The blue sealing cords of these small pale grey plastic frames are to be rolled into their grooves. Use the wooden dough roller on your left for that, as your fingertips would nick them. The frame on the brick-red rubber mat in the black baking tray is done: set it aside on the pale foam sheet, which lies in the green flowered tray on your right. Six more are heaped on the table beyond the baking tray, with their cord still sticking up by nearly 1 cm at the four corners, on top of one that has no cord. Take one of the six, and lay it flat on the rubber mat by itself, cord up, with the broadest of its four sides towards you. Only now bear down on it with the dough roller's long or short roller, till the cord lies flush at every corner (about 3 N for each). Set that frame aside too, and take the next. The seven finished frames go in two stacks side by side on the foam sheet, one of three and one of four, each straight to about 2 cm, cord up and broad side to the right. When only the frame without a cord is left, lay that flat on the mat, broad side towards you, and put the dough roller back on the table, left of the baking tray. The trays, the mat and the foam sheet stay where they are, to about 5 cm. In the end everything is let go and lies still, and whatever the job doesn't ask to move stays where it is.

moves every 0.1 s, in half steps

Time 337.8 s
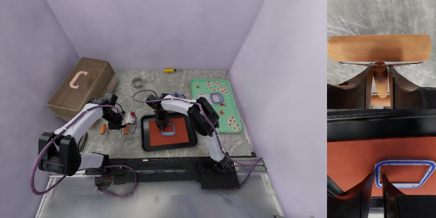C560 R502714339502600497600498508017 L441694333536593499506496400023

R497496501502500501483
R497496501502500501493
R499498502500500500493
R499498502500500500493
R499484502
R499472502
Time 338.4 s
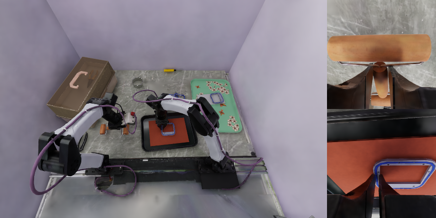C560 R502714339502600497600498508008 L441694333536593499506496400023

R500456500
R497442501
R510426507502490501493
R523414512502482501493
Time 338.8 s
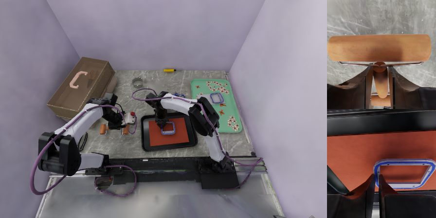C560 R502710339503600497600498510008 L441694333536593499506496400023

R571424533502460501493
R612440554502442501493
R649462569500428500493
R668482568497420496493
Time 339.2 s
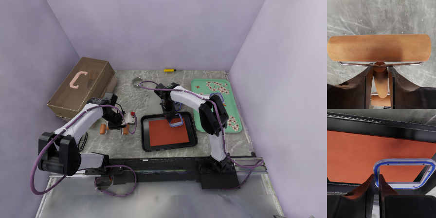C560 R516702349501600499595500530008 L441694333536593499506496400023

R669494561496412495493
R661496559497408496493
R657494562499404497493
R654490567500404500493
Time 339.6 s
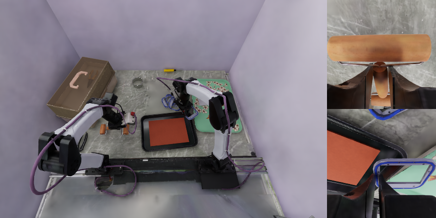C560 R538703358502600497581500558008 L441694333536593499506496400023

R654490572502404501493
R653492574503406499493
R652492575503406499493
R649492578503404499493
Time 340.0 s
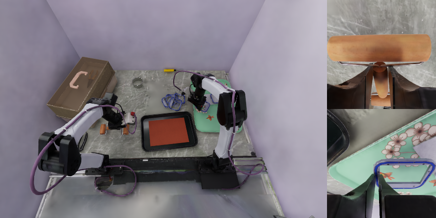C560 R565702369502600498550501587008 L441694333536593499506496400023

R648492584503404499493
R648494589501404498493
R642504579497408496493
R634510568493410496493
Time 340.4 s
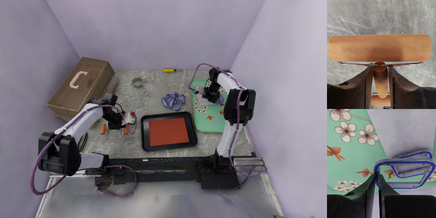C560 R589701382502600504514496599008 L441694333536593499506496400023

R598520547493424496493
R566526533492438498493
R529536513492454498493
R510542512494466499493
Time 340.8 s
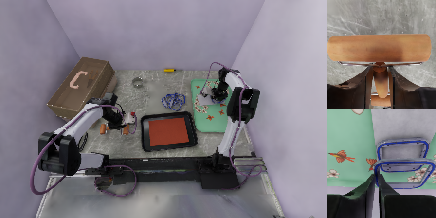C560 R600704387503600502488498599008 L441694333536593499506496400023

R502532510496478500493
R500526504497488501493
R498524499496492500493
R498522495495496502493
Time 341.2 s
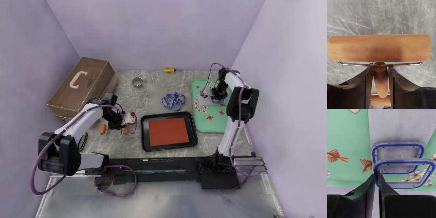C560 R600704388503600504482497598008 L441694333536593499506496400023

R499522493493496501493
R498522490493498501493
R497522492493498501493
R497516492
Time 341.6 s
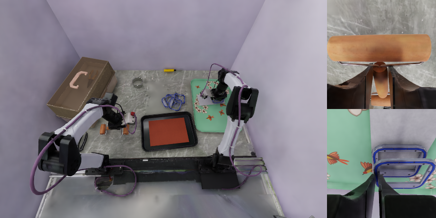C560 R600707388502600502481498598008 L441694333536593499506496400023

R498508495
R499502497
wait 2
R501506498
R501512498
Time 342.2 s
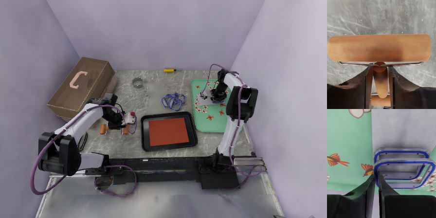C560 R600707388502600501481499598008 L441694333536593499506496400023

R501516498
R502516501
R503514504
R503510506
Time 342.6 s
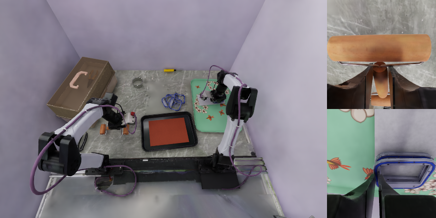C560 R600710387502600500481500598008 L441694333536593499506496400023

R503506506
R502504505
R503502504503500499515
R503500504503500499515
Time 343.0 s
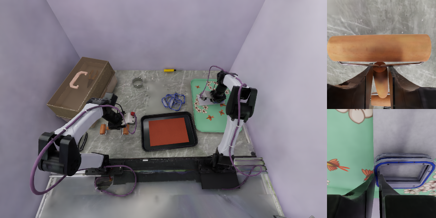C560 R600710387502600501480500598014 L441694333536593499506496400023

R503500504502500501513
R503498504
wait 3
R502484501
R502470501
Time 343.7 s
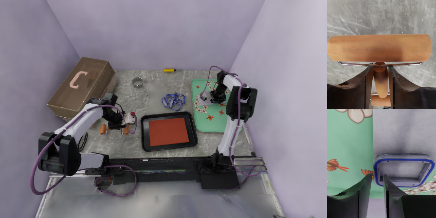C560 R600711387502600501480500598021 L441694333536593499506496400023

R499454502
R499438502
R489432503501516503500
R477432497499532506500
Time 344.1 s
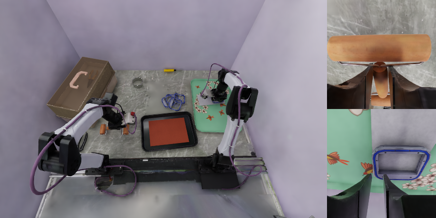C560 R601706388502600501482499598021 L441694333536593499506496400023

R448446491496556512500
R419466482493572517500
R392486477492584520500
R380498475491590525500
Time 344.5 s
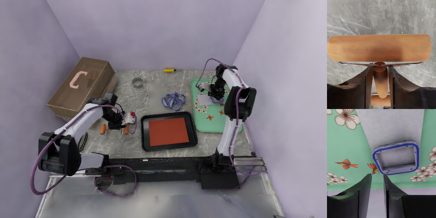C560 R592701388498600501512499599021 L441694333536593499506496400023

R381500478493596526500
R385496483498600526500
R386496485502602526500
R384496489505602525500
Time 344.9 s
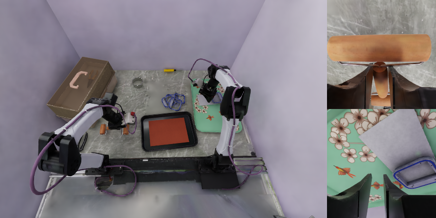C560 R578703385490600500552505585021 L441694333536593499506496400023

R381490490509602525505
R380474500517602523505
R380462509525602522505
R379460516530600520500
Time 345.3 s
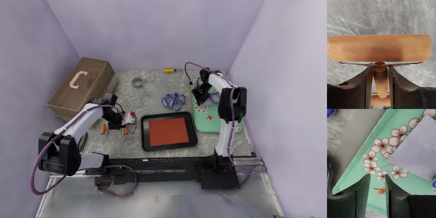C560 R563706381487599507583508555026 L441694333536593499506496400023

R381464516530600520500
R384470518531602518500
R391470522531602514500
R395470524533604510500
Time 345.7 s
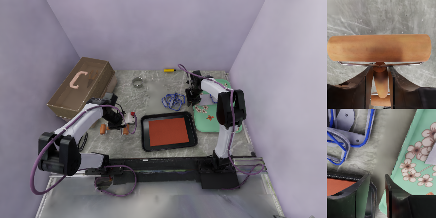C560 R547706379488597519598509516027 L441694333536593499506496400023

R411472528534594509500
R429476528532584508500
R456484531528566508500
R474492532524550506500
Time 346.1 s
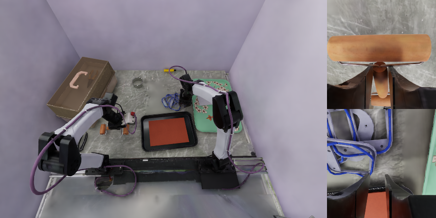C560 R537707379495596528599509487027 L441694333536593499506496400023

R489488530522534505500
R491486525519522503500
R493482521517514502500
R492478520514510503500
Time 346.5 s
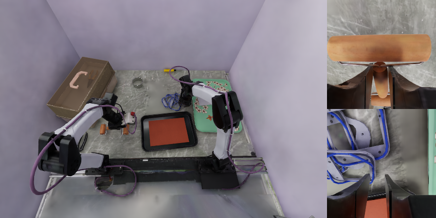C560 R537708381498595532596510475027 L441694333536593499506496400023

R492478516512506502500
R493478514512506502500
R492478511511504501500
R493480510509502500500
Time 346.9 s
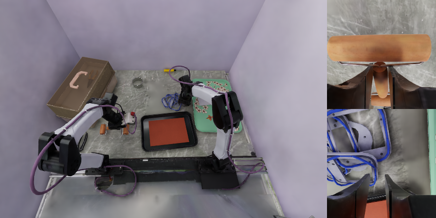C560 R537708382499594535596511473027 L441694333536593499506496400023

R496482507506500501500
R500490504
R501496503
hold
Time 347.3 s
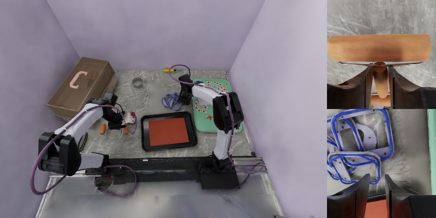C560 R536705383499593538596512473027 L441694333536593499506496400023

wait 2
R500512500498500499505
R498518499498500499505
R498524499
R498530499
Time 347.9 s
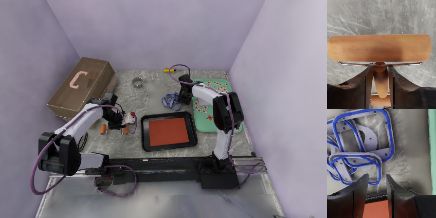C560 R535705383498592539595513473031 L441694333536593499506496400023

R499536497
R500536496
R498538495
R499540493
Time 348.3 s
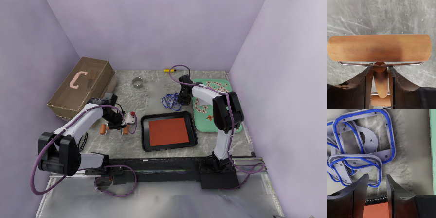C560 R535706384498592540595514473031 L441694333536593499506496400023

R499540493
R499540493495500497500
R499540493495500497500
R500538491492500498500
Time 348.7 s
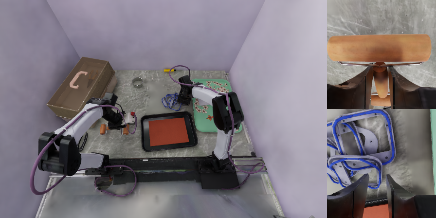C560 R535707384498591541595514473031 L441694333536593499506496400023

R498536490492500498500
R497534492492500498500
R497534492492500498500
R500532491492500498500
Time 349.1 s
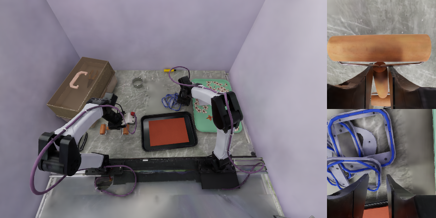C560 R535710383498592539595513473031 L441694333536593499506496400023

R499520493
R500506496
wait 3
R496498500
R496498500
